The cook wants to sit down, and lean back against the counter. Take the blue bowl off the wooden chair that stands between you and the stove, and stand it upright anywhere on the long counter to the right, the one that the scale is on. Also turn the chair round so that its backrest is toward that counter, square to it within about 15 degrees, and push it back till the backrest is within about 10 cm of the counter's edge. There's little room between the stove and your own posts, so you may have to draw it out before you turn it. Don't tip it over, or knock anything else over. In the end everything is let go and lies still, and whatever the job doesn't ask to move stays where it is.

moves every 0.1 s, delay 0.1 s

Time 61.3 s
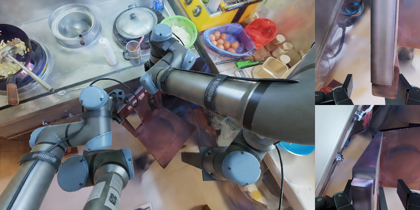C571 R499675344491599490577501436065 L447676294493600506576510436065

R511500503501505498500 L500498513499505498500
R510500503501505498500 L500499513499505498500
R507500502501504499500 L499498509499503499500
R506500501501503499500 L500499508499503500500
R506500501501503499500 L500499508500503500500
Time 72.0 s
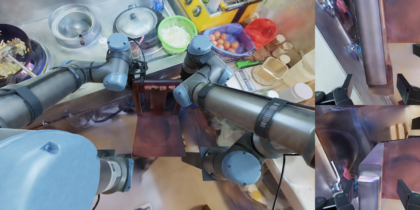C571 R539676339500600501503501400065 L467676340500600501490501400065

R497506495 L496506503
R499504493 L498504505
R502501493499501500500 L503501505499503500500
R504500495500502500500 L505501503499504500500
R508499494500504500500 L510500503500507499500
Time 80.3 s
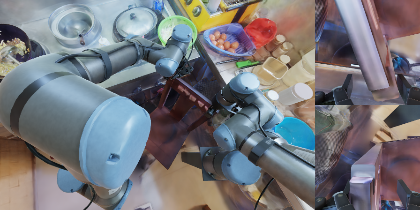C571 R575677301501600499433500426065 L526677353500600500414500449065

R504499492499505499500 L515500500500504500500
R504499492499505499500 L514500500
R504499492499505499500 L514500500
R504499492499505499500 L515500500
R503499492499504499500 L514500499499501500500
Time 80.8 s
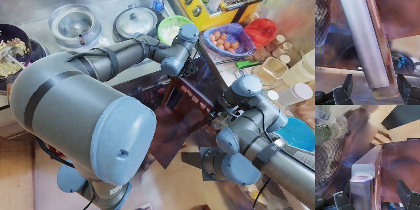C571 R577676298503600498428500431065 L532676354500600500412500452065

R503499492499505500500 L515500500
R502500492499505499500 L514500500499502500500
R503499492499505499500 L515500500
R503499492499504499500 L514500499
R503499492498505500500 L514500499500501499500
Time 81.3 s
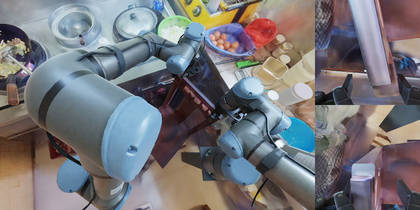C571 R579676294504600496423501437065 L537676354500600500411500454065

R502499492498505499500 L514500499
R502499492498505499500 L514500499500502500500
R501498493499505499500 L514500500
R501498494500505500500 L513500499
R501499493499505500500 L514500499500501500500
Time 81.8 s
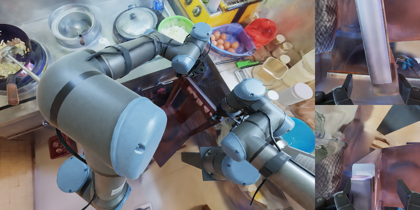C571 R580676291505600494418500443065 L543676354500600500411500455065

R501499492499505499500 L514500499
R501499492499505499500 L514500499500502499500
R500499492499505499500 L513500498
R501499493499505500500 L514499498
R500499492498505500500 L514500498500501500500
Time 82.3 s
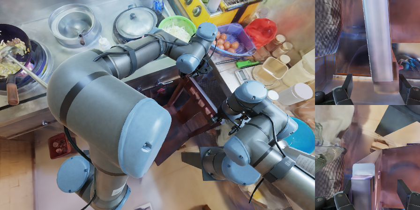C571 R580675288505600492414500449065 L549675354501600500410501457065

R500499493499505500500 L514500498
R500499493499505499500 L513500498499502500500
R500499496499503500500 L509500498
R500499496499503500500 L509500498
R500499496499503500500 L508500498
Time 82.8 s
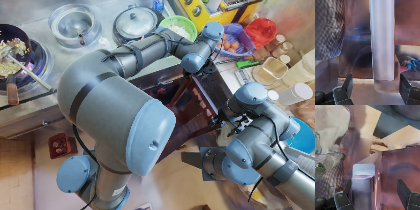C571 R581675285505599490410500455065 L554675354501600500409500458065

R499498496500503499500 L509500498
R499499496499503499500 L508501498500501500500
R499499497 L508501498
R500499497499503500500 L508501498500502500500
R499499497 L507501497
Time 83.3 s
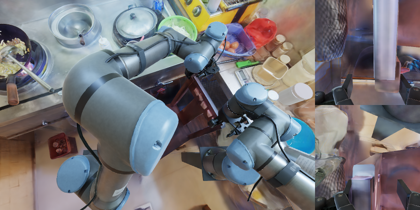C571 R581675283506599488409500459065 L557674354501600500409500459065

R499499497500502500500 L506501497500502500500
R499499498500502500500 L506501497500502500500
R499499498 L506501498
R499499498500502500500 L505501498500502500500
R499499498 L504501498
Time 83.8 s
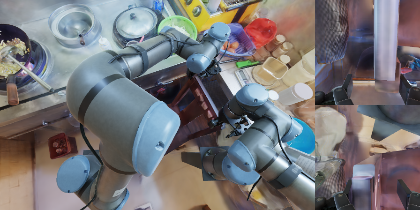C571 R581675281505599488407500462065 L559674353500600500408500461065

L504501498500502500500
R500500499499501500500 L504501498
R500500499 L504501498
R499500499500502500500 L504501498499502500500
R499499499 L504501498
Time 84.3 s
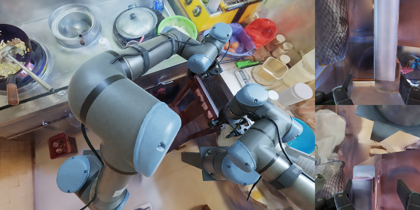C571 R581675281505599487407500464065 L560674353500600500407500463065

R499499499 L503501498
R500499498 L504501498
R500500498499501500500 L504501498500501500500
R500500498 L504501498
R499500498500502500500 L504501498500502500500
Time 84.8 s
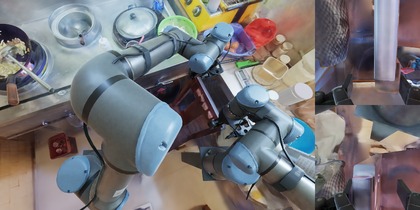C571 R581674280505599487406500465065 L561674352500600500406500465065

L503501498
L503501498
L502501499
L502501499
L501501499
L501501499
L501501499
L501501499
L501501499
L501501499
L501501499
L501501499
L501501499
L501501499
R505503500 L497504497
R510505501 L492507495
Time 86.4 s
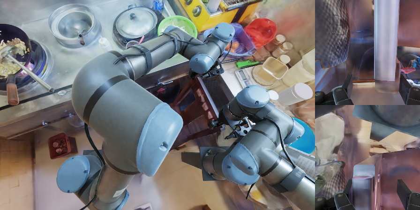C571 R580674280505599488406500466065 L562674352500600500406500466065

R514508501 L488509493
R514508501 L487506494
R512507501 L489505494
R511506502 L490504495
R509504502 L492502496
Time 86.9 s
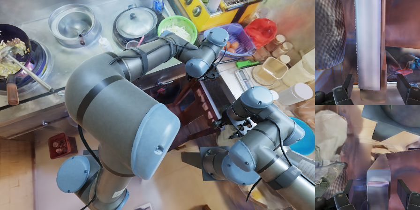C571 R585677280505599488406500466065 L558677350500600500406500466065

R507502501 L493501497
R506500502 L496499499
R505500503500499500500 L497499500500499500500
R507499505500497500500 L498498501500497500500
R508499506500496500500 L498498501500496500500
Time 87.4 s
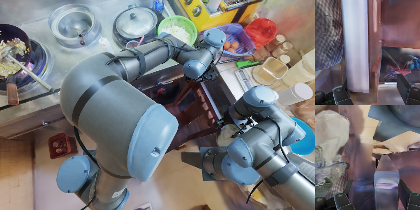C571 R588678281504599487406500466065 L556678349500600500406500466065

R509498507500496500500 L498498501500495500500
R509499508501496500500 L498498502500496500500
R509498508501496500500 L497497502500495500500
R509499509501496500500 L497497502500496500500
R508498508501496500500 L497498501500496500500
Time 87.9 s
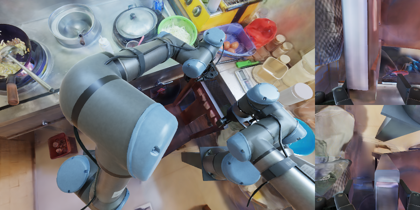C571 R592677284505599488409499459065 L555677350500600500409500459065

R508499508502496500500 L497498501500496500500
R508498508502496500500 L497498502500495500500
R508498509501496500500 L497498502500495500500
R508498509501496500500 L497499501500496500500
R508499509501496500500 L497498501500496500500
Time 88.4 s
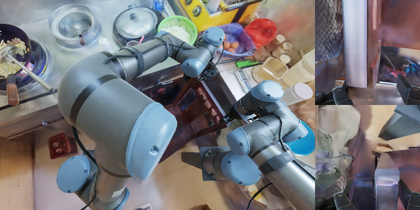C571 R595677287505599490412499453065 L554677351500600500412500453065

R508499509502496500500 L496498501500496500500
R508498509501496500500 L496498501499496500500
R508498509501496500500 L496498501499496500500
R508498510501497500500 L497498501499495500500
R507499510501496500500 L497498501500495500500
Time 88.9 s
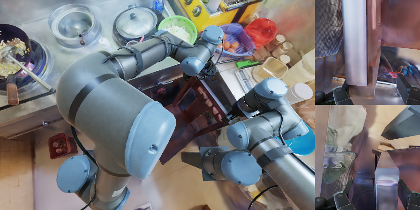C571 R598676291504600492415499447065 L553676351500600499415500447065

R507499510502496500500 L497498501500496500500
R507499509501496500500 L497498501500496500500
R507498509502497500500 L497499501500496500500
R505499506 L497499500500497500500
R504498506501498500500 L497499500500498500500
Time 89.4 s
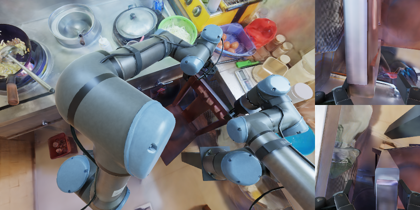C571 R601676295504600494418500443065 L553676352501600500418500442065

R504499506500497500500 L497499500500497500500
R505498507501497500500 L497498500500497500500
R505499507501498500500 L497498500
R504499506501498500500 L498498500500498500500
R504499506 L498499500
